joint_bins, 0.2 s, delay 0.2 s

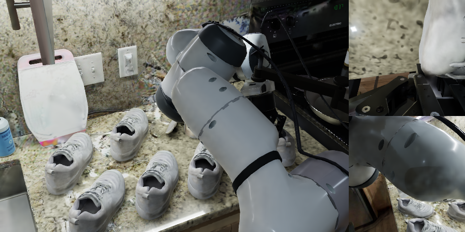R joints -7 67 -62 -91 41 99 136, 287 -482 79, -42 23 -87, -56 -82 5, 20. Camera -130 476 883, 53 -63 -57, -77 -64 0

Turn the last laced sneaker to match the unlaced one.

128 128 129 128 134 124 143 0
